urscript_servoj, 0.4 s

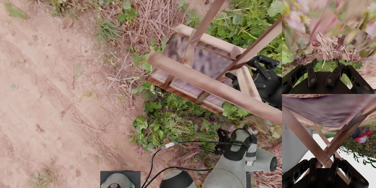R joints -4 -12 3 -139 111 114 49, 576 -110 595, 54 84 0, -84 54 0, 55. L joints -57 63 -19 -79 34 118 14, 238 -273 31, 9 35 -93, -97 25 0, 76. Camera 487 145 1055, 3 3 -100, -1 -100 -3
servoj([-0.0724, -0.2172, 0.0522, -2.4207, 1.9368, 1.9872, 0.8486]) # right
rq_move(97) # right
servoj([-0.9940, 1.1082, -0.3277, -1.3856, 0.5903, 2.0564, 0.2371]) # left
rq_move(39) # left

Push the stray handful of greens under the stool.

rq_move(210) # right
servoj([-0.9946, 1.1135, -0.3247, -1.3873, 0.5881, 2.0571, 0.2365]) # left
rq_move(38) # left
